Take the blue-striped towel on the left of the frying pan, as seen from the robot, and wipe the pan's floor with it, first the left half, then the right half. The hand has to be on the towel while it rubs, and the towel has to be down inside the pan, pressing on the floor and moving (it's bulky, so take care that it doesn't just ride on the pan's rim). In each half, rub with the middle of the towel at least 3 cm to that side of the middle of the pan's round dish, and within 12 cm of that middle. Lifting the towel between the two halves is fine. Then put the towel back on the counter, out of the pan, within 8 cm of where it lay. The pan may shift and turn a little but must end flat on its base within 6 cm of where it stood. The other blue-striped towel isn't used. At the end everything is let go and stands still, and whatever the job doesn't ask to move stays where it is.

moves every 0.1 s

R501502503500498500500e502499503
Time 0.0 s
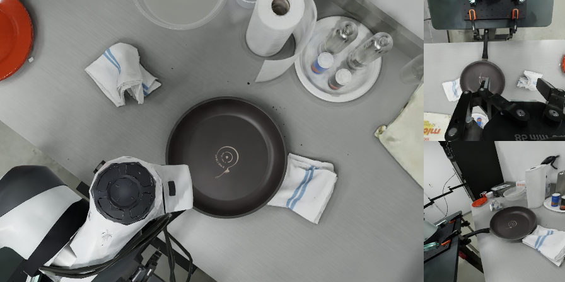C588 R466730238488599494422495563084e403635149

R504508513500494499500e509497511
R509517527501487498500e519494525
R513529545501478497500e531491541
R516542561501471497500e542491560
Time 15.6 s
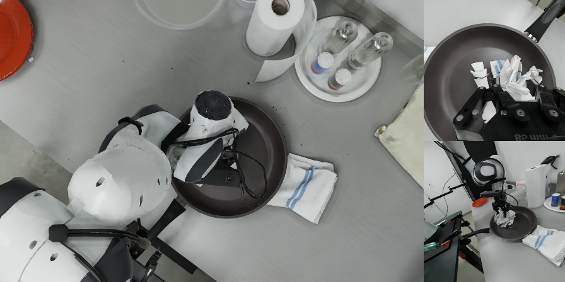C588 R497823249495594466401499511049e449667223

R497504511
R506504522
R513505530
R513506528
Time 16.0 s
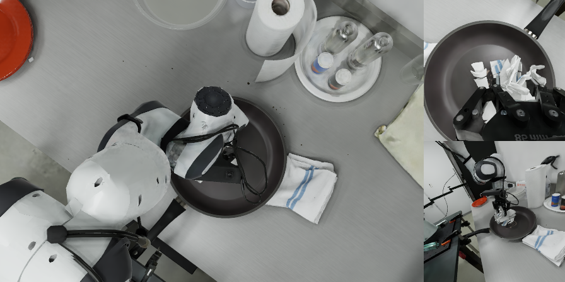C588 R498822252495594466401499510049e449668223

R516509527
R519512522
R517513517
R514512509
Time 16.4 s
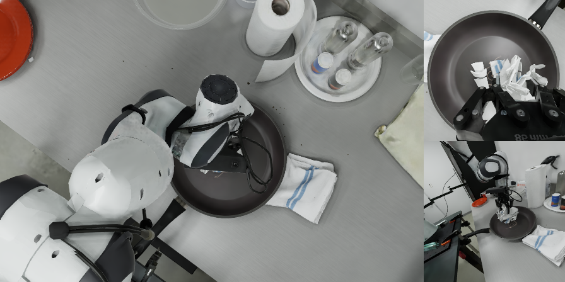C588 R501822257496594467401499511049e450670224

R511512500
R506511495
R504510493
R501509492
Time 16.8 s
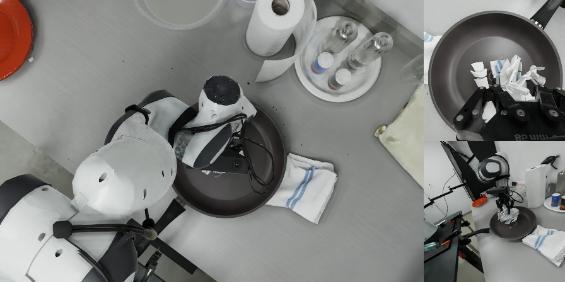C588 R502823256495594466401499512049e451670224

R499509491
R499508490
R499507490
R499506490
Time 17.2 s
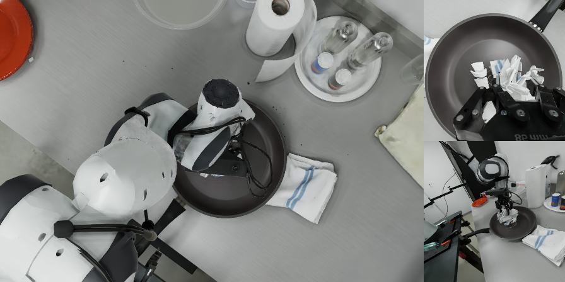C588 R501824254495594466401499512049e451670224

R500505491
R500504493
R501503494
R501503494
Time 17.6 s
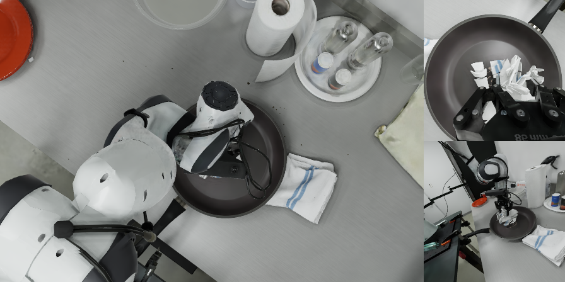C588 R500824254495594466401499512049e451670224

R502503495
R502503495
R502503496
R502502496
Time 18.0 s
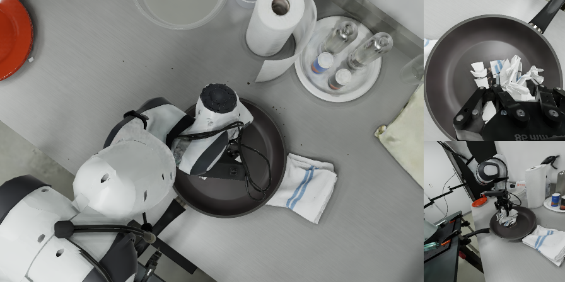C588 R500824253495594467401499512049e451670224

R502501497
R502501498
R502500498
hold
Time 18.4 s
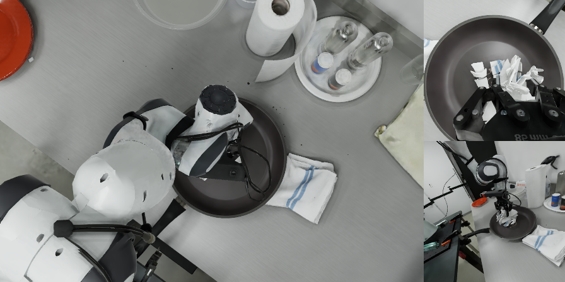C588 R500825252496594467401500511049e450670224

hold
hold
hold
hold
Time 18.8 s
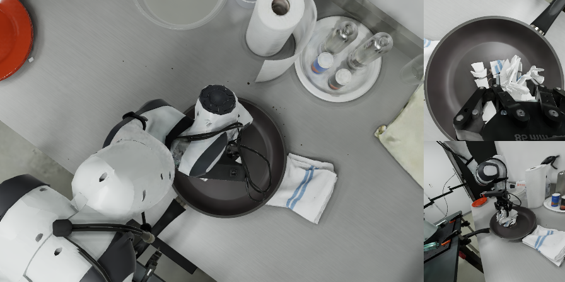C588 R501825252496594466401500511049e450670224

hold
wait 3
R505489503
R509478504
R521472498
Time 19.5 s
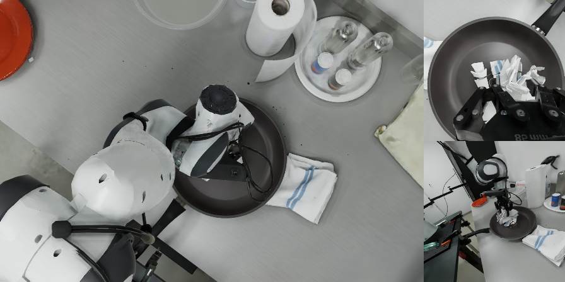C588 R502823252497594466401501511049e450669224

R531470491
R529474490
R532483485
R534490481
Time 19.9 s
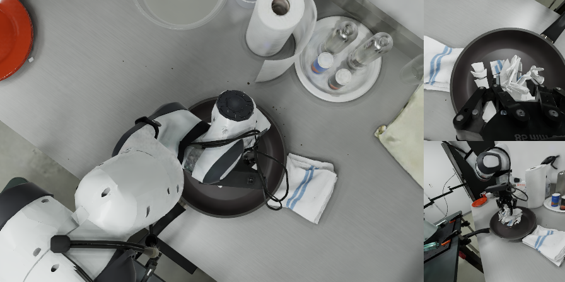C588 R511817247498594466401502511049e452666221

R534495480
R531504480
R528511480
R519522484
